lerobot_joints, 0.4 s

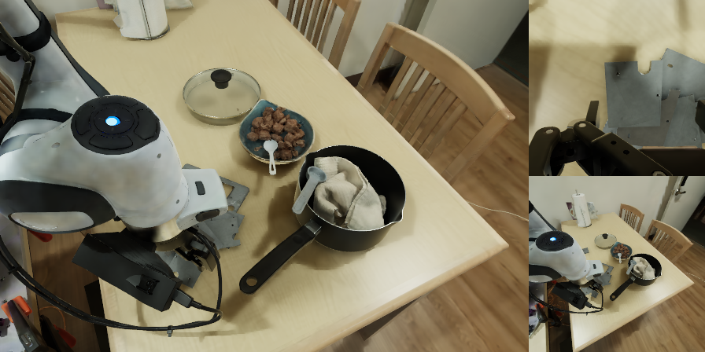R joints -40 22 16 -157 -9 177 -57, 355 -118 43, 3 8 -100, -66 75 5, 87. Camera 372 -392 586, 27 55 -79, 92 -40 4
{"j1.pos": -40.4, "j2.pos": 21.8, "j3.pos": 15.8, "j4.pos": -156.7, "j5.pos": -8.7, "j6.pos": 177.3, "j7.pos": -57.0, "grip.pos": 99}

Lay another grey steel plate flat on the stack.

{"j1.pos": -39.3, "j2.pos": 29.0, "j3.pos": 13.8, "j4.pos": -152.8, "j5.pos": -10.4, "j6.pos": 180.2, "j7.pos": -59.1, "grip.pos": 100}
